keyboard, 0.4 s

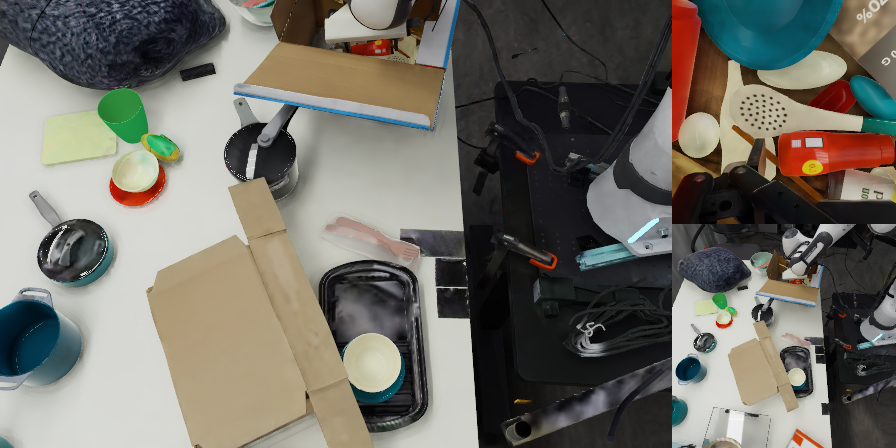R 47 826 807, 14 98 11, -99 13 7, 88. Camera 854, -3 89 46, 100 3 0

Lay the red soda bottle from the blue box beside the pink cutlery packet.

> x1
